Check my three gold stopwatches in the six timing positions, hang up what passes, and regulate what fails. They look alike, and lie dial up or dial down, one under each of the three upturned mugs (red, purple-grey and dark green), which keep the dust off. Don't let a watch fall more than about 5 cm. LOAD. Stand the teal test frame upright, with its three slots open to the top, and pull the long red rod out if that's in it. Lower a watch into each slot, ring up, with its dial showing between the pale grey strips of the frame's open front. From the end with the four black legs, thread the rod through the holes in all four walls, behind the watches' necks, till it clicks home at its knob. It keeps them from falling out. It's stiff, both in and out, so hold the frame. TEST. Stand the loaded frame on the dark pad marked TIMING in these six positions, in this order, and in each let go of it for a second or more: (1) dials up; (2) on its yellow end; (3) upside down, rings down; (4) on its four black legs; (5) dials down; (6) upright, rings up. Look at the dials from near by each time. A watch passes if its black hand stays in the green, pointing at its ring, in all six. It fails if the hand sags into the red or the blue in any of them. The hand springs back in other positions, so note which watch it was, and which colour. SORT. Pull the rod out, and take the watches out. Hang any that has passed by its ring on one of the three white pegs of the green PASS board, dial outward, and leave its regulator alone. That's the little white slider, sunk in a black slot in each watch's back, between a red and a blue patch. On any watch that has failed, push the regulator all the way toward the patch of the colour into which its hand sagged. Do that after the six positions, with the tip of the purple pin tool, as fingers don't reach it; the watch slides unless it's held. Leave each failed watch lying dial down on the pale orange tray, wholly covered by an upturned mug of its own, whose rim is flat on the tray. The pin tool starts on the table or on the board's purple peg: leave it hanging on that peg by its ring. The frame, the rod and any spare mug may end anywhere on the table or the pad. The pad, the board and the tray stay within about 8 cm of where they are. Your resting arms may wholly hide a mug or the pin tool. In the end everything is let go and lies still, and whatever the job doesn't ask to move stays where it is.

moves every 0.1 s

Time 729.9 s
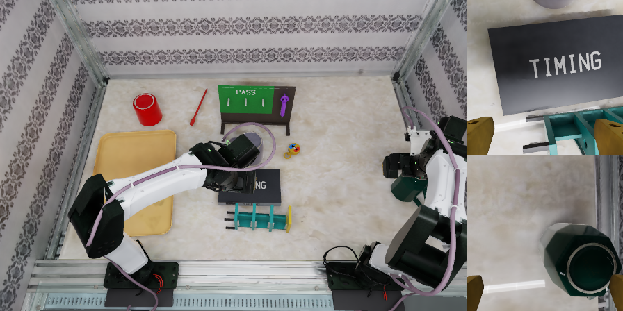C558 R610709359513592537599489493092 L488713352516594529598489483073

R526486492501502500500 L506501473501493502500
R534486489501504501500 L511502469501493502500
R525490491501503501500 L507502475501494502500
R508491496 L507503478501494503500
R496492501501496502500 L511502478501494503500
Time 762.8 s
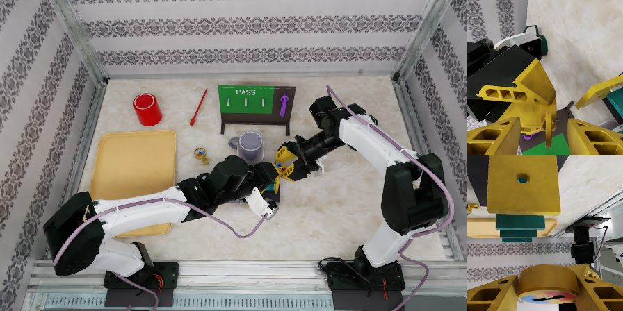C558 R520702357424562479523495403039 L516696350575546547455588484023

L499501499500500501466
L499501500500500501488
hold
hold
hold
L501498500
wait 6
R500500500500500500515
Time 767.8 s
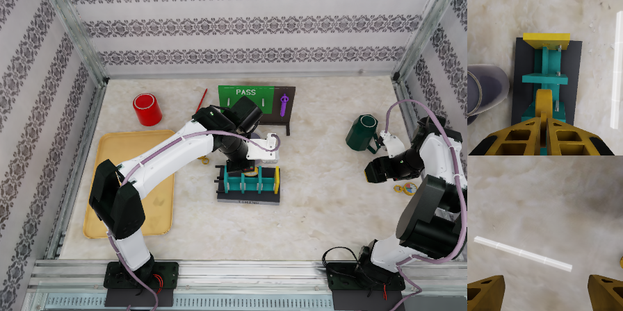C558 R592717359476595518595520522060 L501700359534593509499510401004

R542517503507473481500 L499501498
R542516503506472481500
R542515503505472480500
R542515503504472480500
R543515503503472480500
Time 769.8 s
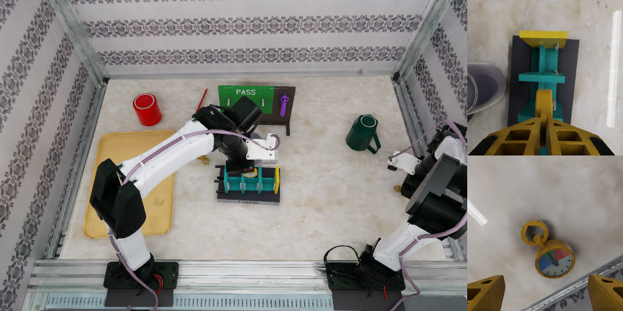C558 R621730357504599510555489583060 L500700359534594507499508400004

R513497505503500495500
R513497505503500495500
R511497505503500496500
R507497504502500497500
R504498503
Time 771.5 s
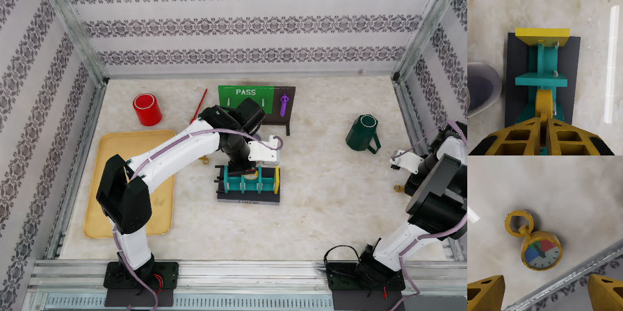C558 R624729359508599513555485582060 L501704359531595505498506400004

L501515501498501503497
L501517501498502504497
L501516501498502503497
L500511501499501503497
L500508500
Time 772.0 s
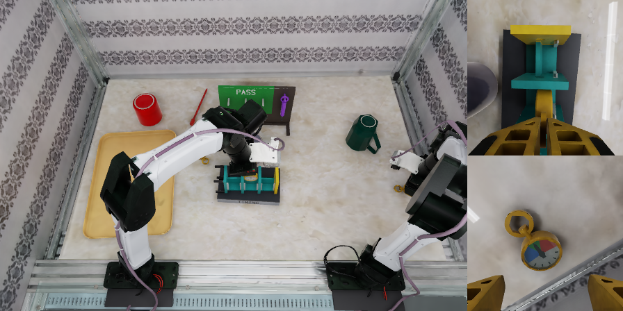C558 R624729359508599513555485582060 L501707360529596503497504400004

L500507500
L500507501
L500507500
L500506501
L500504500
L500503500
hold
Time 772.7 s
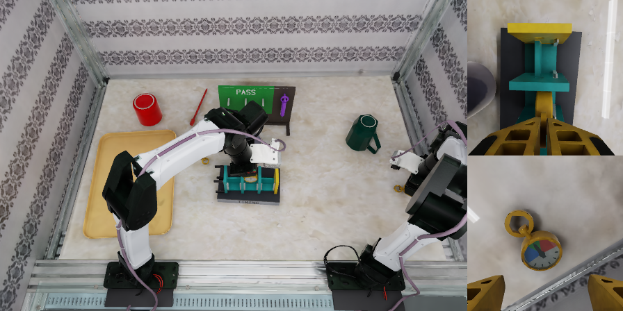C558 R624729359508599513555485582060 L501708360528596502497503400004

hold
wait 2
L500502498499501500497
L500502498
L500502498
L500502498
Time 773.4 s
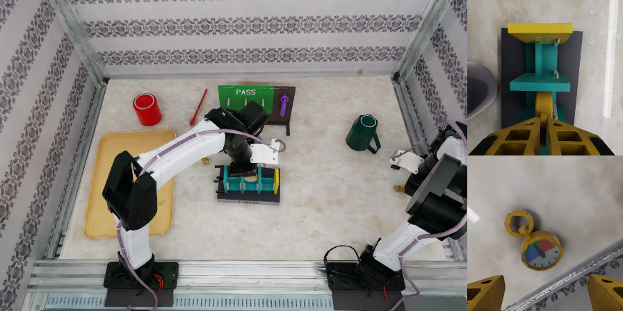C558 R624729359508599513555485582060 L501709360527596503496504400004

L500502498
L500502498
L500502498
L500502498
L500502498
L500501498
L500501498
L500501498
L500501498
L500501498
L500503498
L500506499
L500508500498501501497
L501509501498501502497
L501511501497501503497
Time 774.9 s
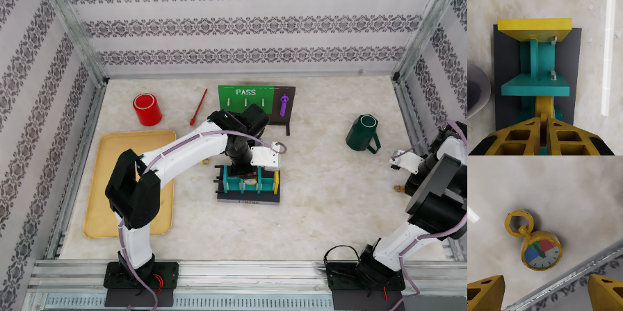C558 R624729359508599513555485582060 L501712359526597500495501400004

L501511502497501503497
L501508502498501502497
L502506502499501502497
L502503503499500501497
L502503503499500501497
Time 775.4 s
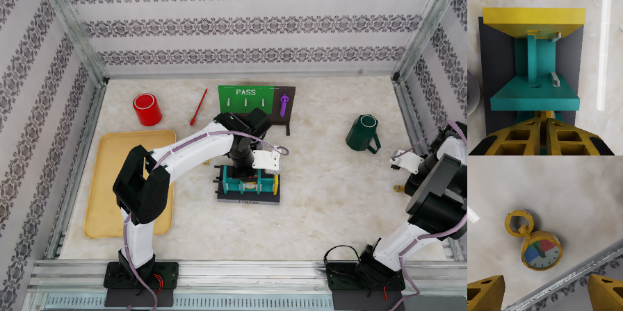C558 R624729359508599513555485582060 L501717359522597497495498400004

L502503503499500502497
L502502504
L502502504
L502501503
L502502503
L502502503
L502501503
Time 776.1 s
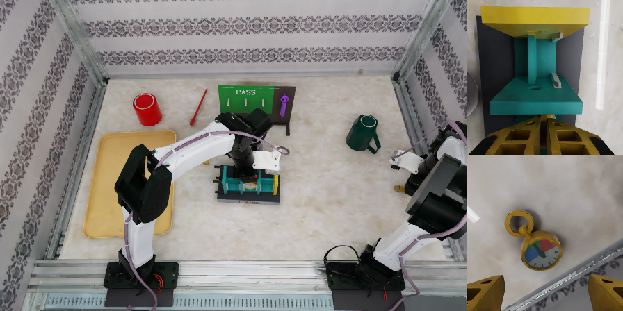C558 R624729359508599513555485582060 L502718359521598496495497400004

L502501503
L501501503
L501501503
L500501502
L500501502
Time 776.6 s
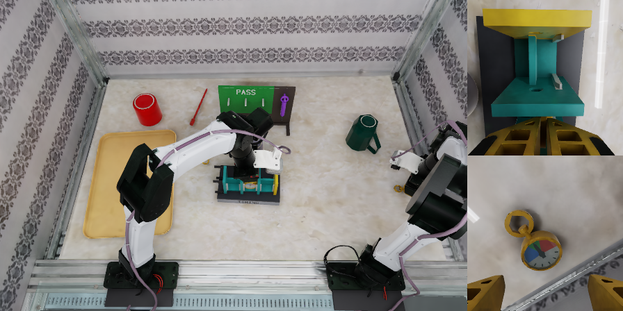C558 R624729359508599513555485582060 L502718360521598495495496400004

L500501502
L500501502
L500501502
L500501502
L500501502
L500501502
L500501502
R500506500498499501500 L500501502500501500517
R500513501496499503500 L500501502500501500517
R501520501494499504500 L500500501500500500512
R501526501493499505500 L498493498
R502524503493499505500 L498474498503498496500
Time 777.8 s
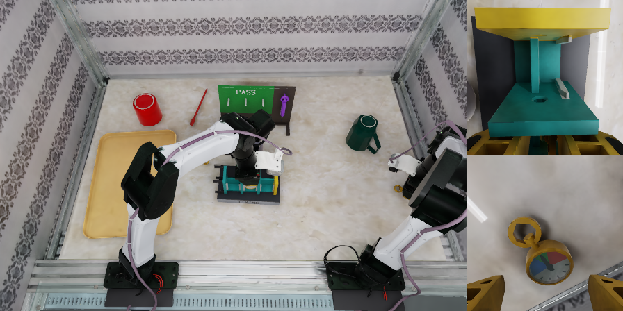C558 R624735358504600507555492583060 L503721360520598494493495400019

R503520504495499504500 L498459499506497493500
R503513504496499503500 L498458499506497492500
R502510503497499502500 L498448501504495489500
R502508502498499502500 L497445502500493488500
R501508502498499502500 L497444502497491487500
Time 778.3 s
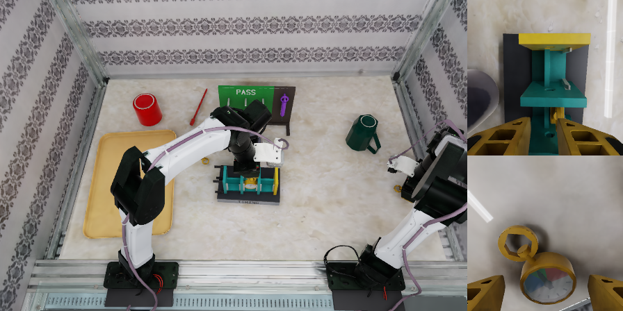C558 R624738359502600504555496583060 L504710363529596501495503400019

R501507501498499502500 L494440500494490486500
R501506502 L493438495492490485500
R501505502 L494438493491490485500
R501504502 L494439491490490485514
R501505502 L494439490489490485514
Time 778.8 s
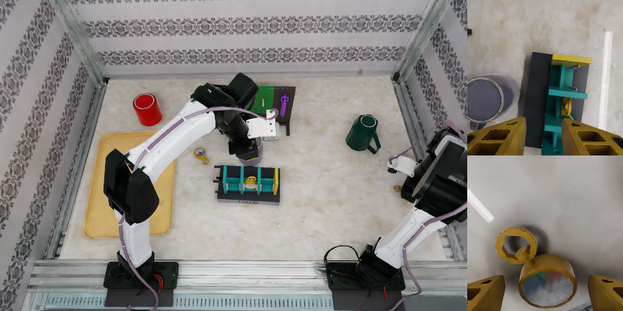C558 R624739359501600503555497583060 L503691368543590503506500400029

R500504501 L493443489489490485508
R500502500 L494455487490493488500
L494463485490494490500
L495465485490495491500
R498500499 L495465488491494491500
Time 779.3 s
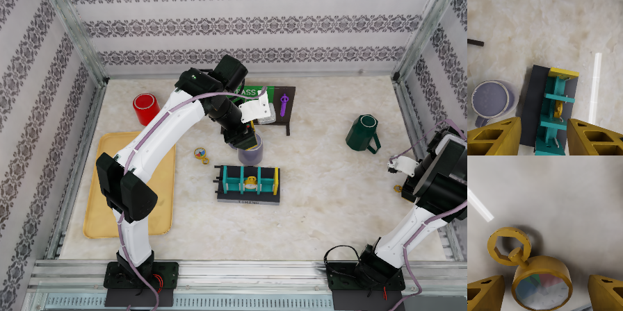C558 R625740359501600503555497584060 L502679369553585502512494401033

R498501499 L496468489492495492500
R498501499 L496476489491495493500
R498501499 L497481489491496494500
R498500499 L497485490491496495500
R498500499 L497484491492496495500
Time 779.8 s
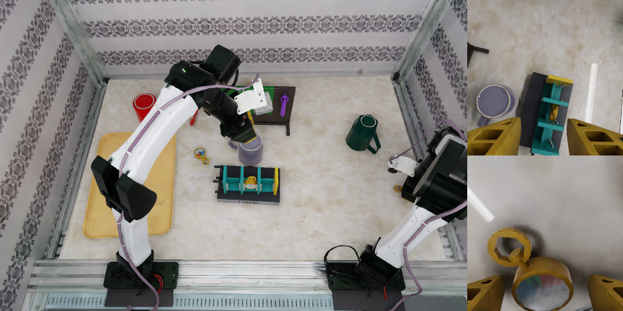C558 R625740359501600502555498584060 L502671369558582502515492402033

R498500499 L498485492492497495500
R498500499 L498487493492497495500
R498500499 L498491493492497496500
R498500499 L499495492492497497500
R498500499 L499497492492498498500
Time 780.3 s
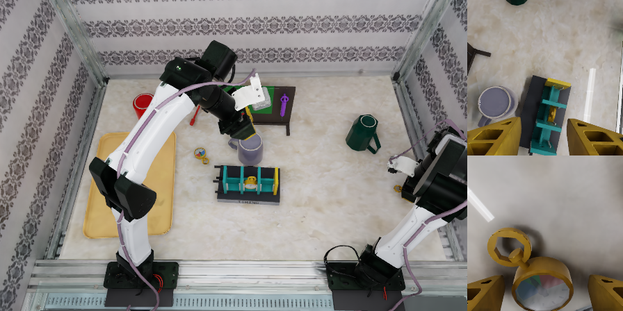C558 R625740359501600502555498584060 L501668369560580503517491402033

R498500499 L499497492493498498500
R498500499 L499497493493498498500
L500496493493498497500
L500496494494499498500
L500497496496499498500
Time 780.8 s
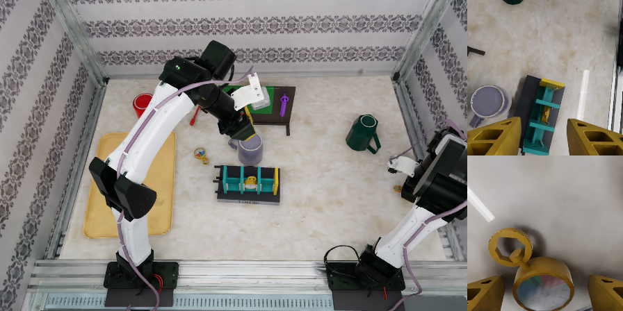C558 R625740359501600502555498584060 L501668367561579500518486403033

L500499498
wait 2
L499502499
L499502500
L499502500
L499502500
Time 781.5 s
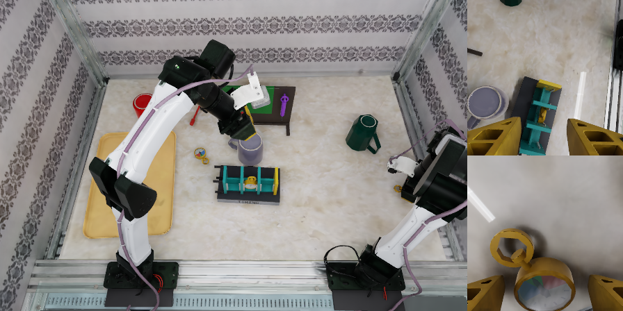C558 R625740359500600502555498584060 L501667367562579499518484403033

L499502499
hold
hold
L500497500
L500497501
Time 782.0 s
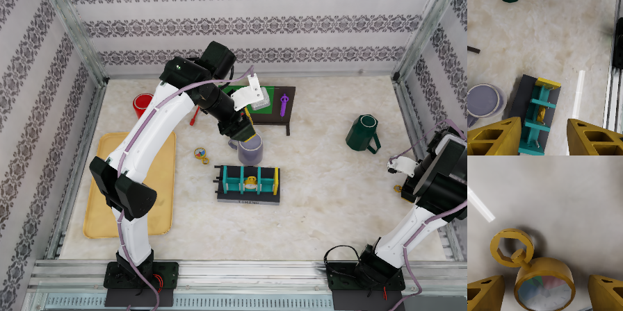C558 R625740359500600502555498584060 L501668367561579498519483403033

R500500500500500500467 L500497500
R500500500500500500467 L500497500
R500500500500500500483 L500497501
R500500500500500500489 L500497501
R500500500500500500489 L500497500
R500500500500500500489 L500497500
L500497501
L500497500
L500497500
L500497501
L500497501
L500497500
L500497500
L500497500
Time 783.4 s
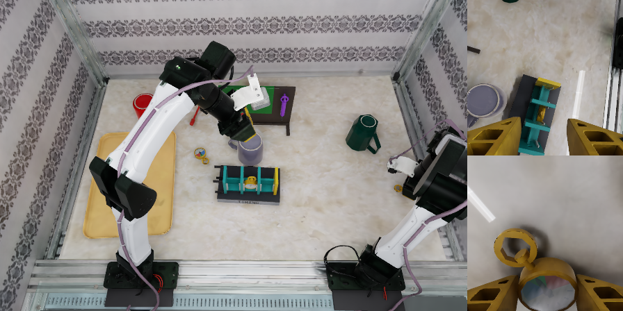C558 R625740359500600502555498584039 L501668367561579498519483403033

L500498501
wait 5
R494486500505501499490 L506505501503499499500
R487473501510502498490 L511512501504498498500
R487471501511503498490 L511515500503498498500
R479470505514506501490 L514519501503497498500
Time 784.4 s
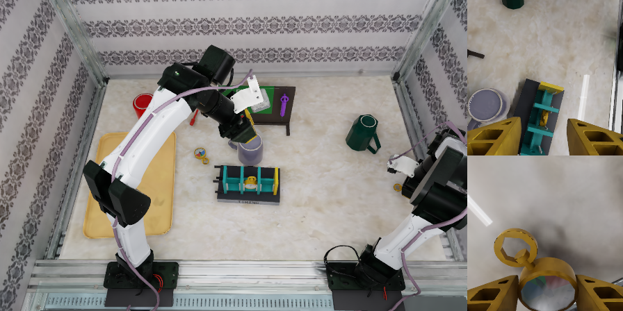C558 R622735358501600509556492582039 L502669367564577502519487403033

R468478508514507506490 L517522503504496497500
R463485506512507509490 L516523503503495498500
R460483509514509511490 L520524504502496499500
R460480510516510511490 L525525506
R462481510516510510490 L523527505500498501500
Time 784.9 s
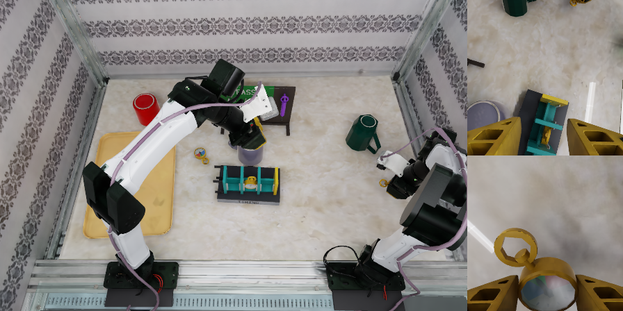C558 R607730357491597521564490576039 L509675366566575506520490403033

R462480512517510510490 L516524504
R462479515519511511490 L509521505498498502500
R465480516518511510490 L506522504496498503500
R464478518519511511490 L504524502495498504500
R463477520520511511490 L503524502495499504500
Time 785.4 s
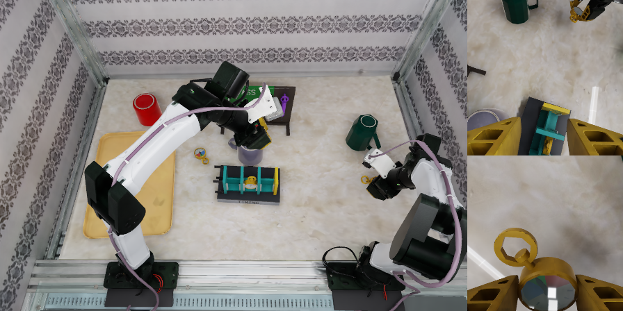C558 R593725357482592534572489568039 L511675367568573508520492402033

R467479519519511510490 L503524502495499505500
R466476520520511511490 L503522501496499504500
R465474521521512512490 L503517501497499503500
R467475521521511511490 L502509500
R466473521522512512490
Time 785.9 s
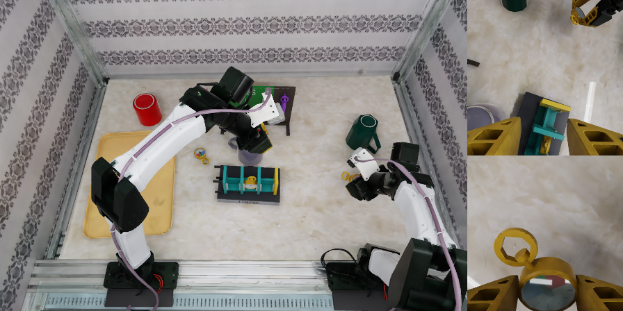C558 R576721357474582550581490558039 L512681367565576506522489403033

R465471523522513513490
R469471523521513512490
R470468525522515512490
R471467526523517512490
R477468525522516510490
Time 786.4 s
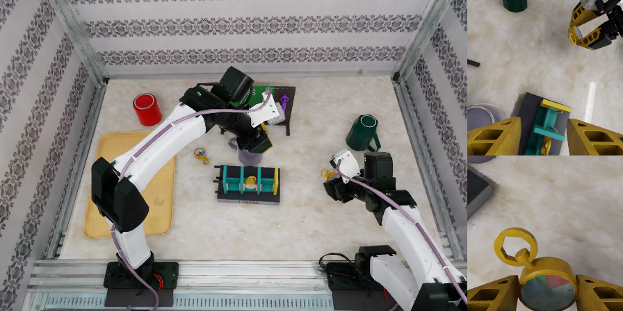C558 R560718357468572561586495551039 L512681367565576506522489403033

R476464526523517512490
R475460528525519513490
R480462526523516511490
R479459526524518514490
R477455527526520516490
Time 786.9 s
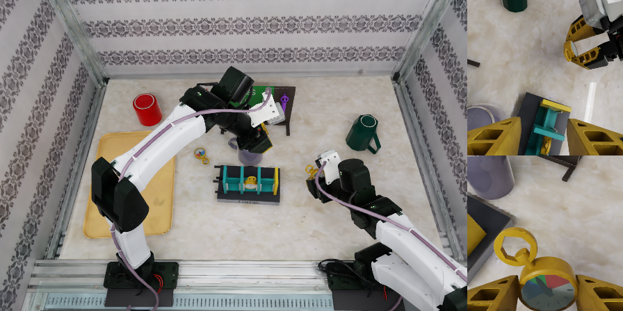C558 R547714359468560573591497542039 L512681367565576506522489403033

R468453525528519518490
R465452525528520520490
R469449526528522521490
R473448525527522522490
R478446523526521523490
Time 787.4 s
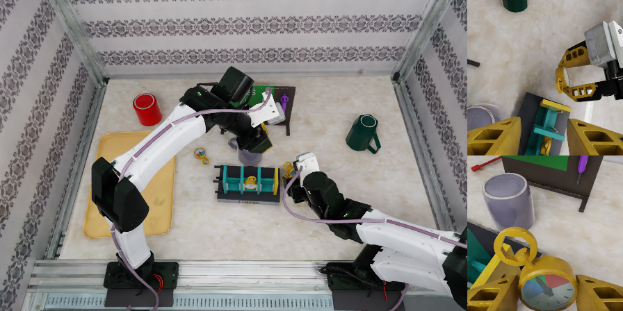C558 R531712361472546584594498533039 L512681367565576506522489403033

R488448521523518521490
R490448519521515521490
R489449517520513520490
R486453515518511519490
R486454513517510518490
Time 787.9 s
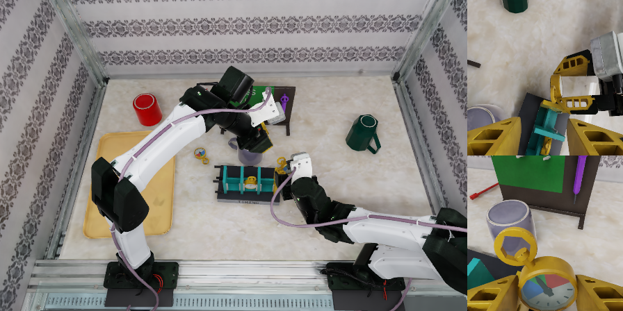C558 R527709363476535591597500525039 L512681368565576506522489403033

R487452513517510519490
R488453512516510519490
R489455511515509518490
R489457510514509517490
R491459510513508517490
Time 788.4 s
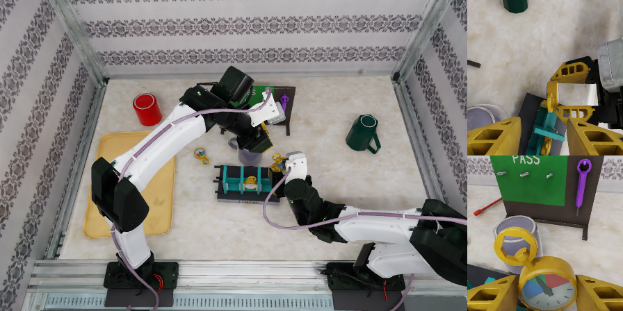C558 R523706364479527594598504521039 L512681368565576506522489403033

R493461509512507516490
R497463508511507515490
R497464508511506514490
R497466507510506514490
R497466507510505513490
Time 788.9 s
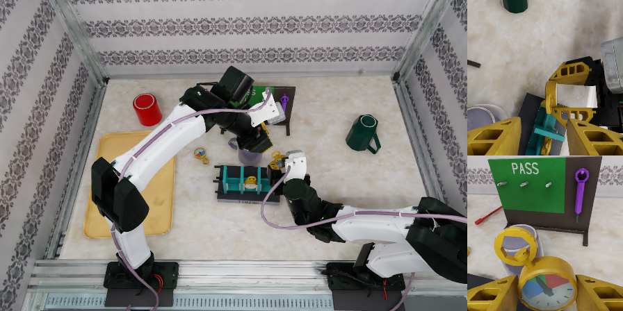C558 R522703365480523595598507519039 L512681368565576506522489403033

R497470506509504512490
R498476504507503510490
R498484503505502508490
R498490501503501505490
R498494501502500503490
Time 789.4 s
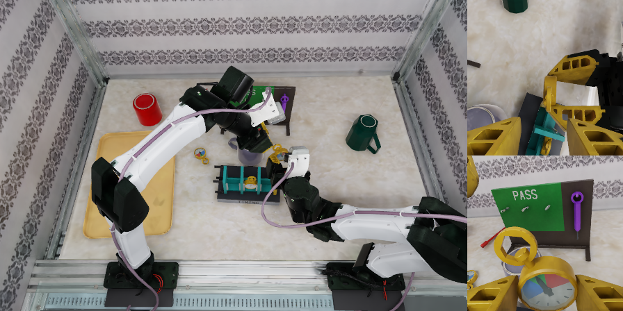C558 R522696366483515597598514515039 L512681368565576506522489403033

R499498500
hold
R499502500
R499503500
R499503500
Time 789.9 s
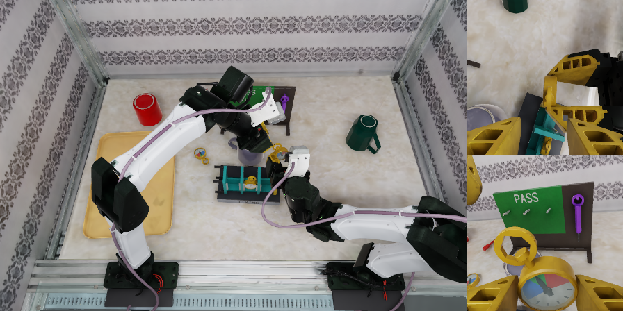C558 R522696366482514597598515515039 L512681368565576506522489403033

hold
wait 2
L504503499499501501500
L508506499499502501500
L511510498498502502500
L510513498497502503500
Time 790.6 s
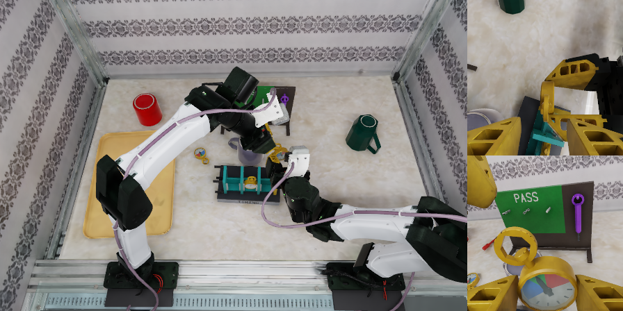C558 R522696367482514597598515515039 L515682367565576504520488403033

L507511499498502502500
L504509500
L503508499498501502500
L504509499
L505509499
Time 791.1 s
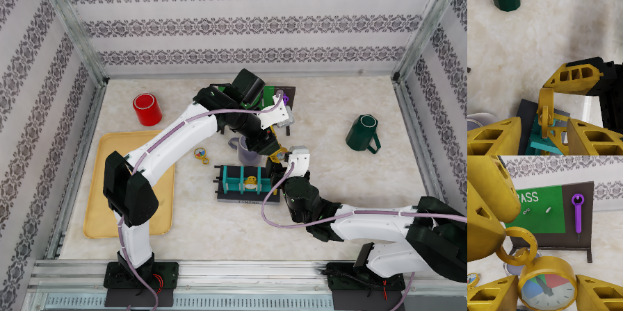C558 R522696367482514597598515515039 L517685367564577502519487403033

L504509499498501502500
L504508500
L502506500
L500504499
L499502499
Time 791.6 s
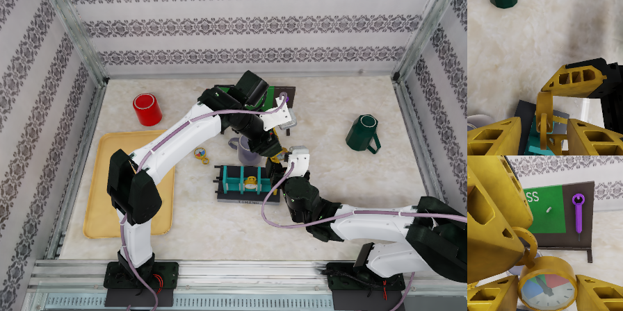C558 R521696366482514597598515516039 L519687367563578501518486403033

L499502500
L499502500
L499502499
L499502500
L499502500
L499502500
L499502500
L499502500
L499502500
L499502500
L499502500499500501466
L500502499499500501466
L500502499499500501488
hold
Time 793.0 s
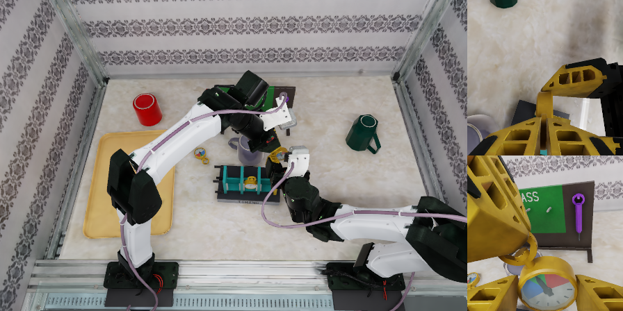C558 R521696366482514597598515516039 L519687367563578501518486403004

hold
hold
hold
hold
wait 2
R501500500500500500515 L485505495503502504497
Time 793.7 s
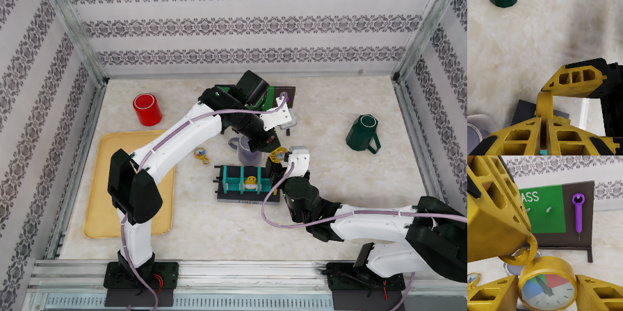C558 R521696367482514597598516516041 L519687367562578500518486403004

R501500500500500500515 L471509491507505508497
R501500499500500500511 L466511489508506510497
L458504487512507510497
R504494501502503502500 L451502484513508511497
R508494503502505502500 L450503485512507512497
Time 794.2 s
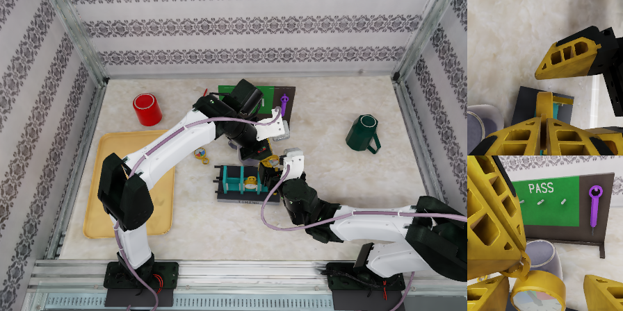C558 R517697364473516595596515524054 L513691364559581502509496400004

R513494505502508502500 L442507485512506516497
R517496507502510500500 L433513484512505520497
R520498507501511499500 L430517484510503522497
R528496495502511500500 L427525486507501525497
R533498497502514499500 L433527490503497526497
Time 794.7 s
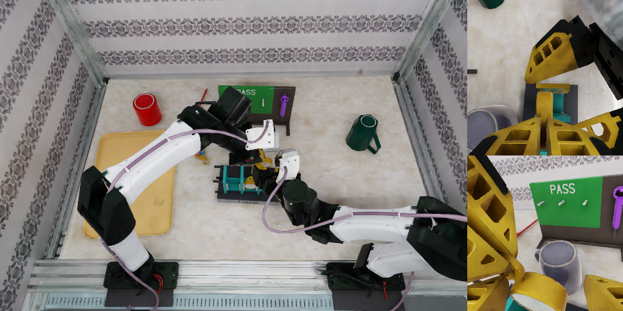C558 R512696362464515592592518534054 L508688359561579507495512401004

R540498487503513499500 L429534491502496528497
R540500493503515498500 L430536497501493529497
R539501498502516498500 L430535499500491529497
R524504501501511497500 L450519497500494519497
R518507493498504495500 L478502497502499507497
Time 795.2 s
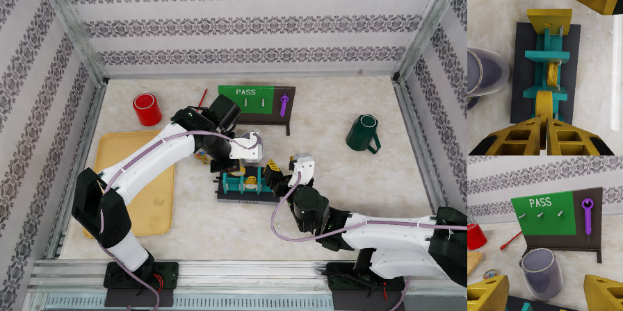C558 R521692360475510596596519522054 L491699359538592509499510401004

R519505486498501496500 L488499497502501503497
R520503483498500496500 L491499496
R514509487497499495500 L493499496
R510515490495499492500 L493498497
R509518493494499491500 L493498497
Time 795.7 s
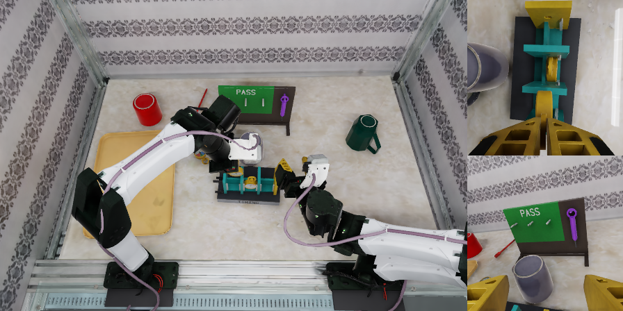C558 R529688357479507598596521519054 L490699359536593509498510401004

R509516494494500492500 L493498497
R509514495495500493500 L493498497
R508513496495500494500 L495497497
R508511496495500495500 L497493499
R508509496495500496500 L498492500
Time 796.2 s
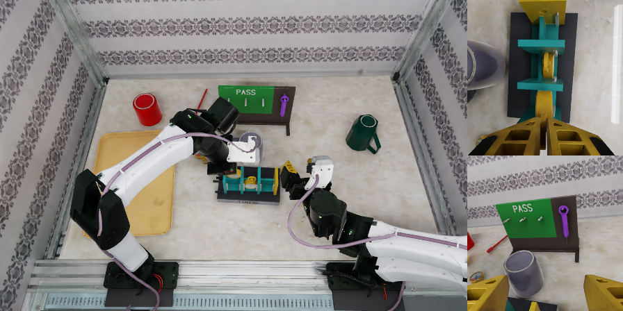C558 R532688356481510598597517517054 L489700358536593509497511401004

R506509497495500496500 L499495501
R504509498496499497500
R501508498497499497500
R499506498497498498500
R499506498497498498500
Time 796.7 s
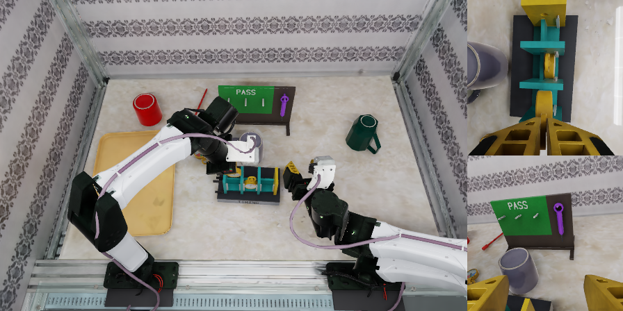C558 R533689355482512598598516516054 L489699358536593510497512401004

R499506498497498499500
R498504498
R497503499
R497501499
R497500499
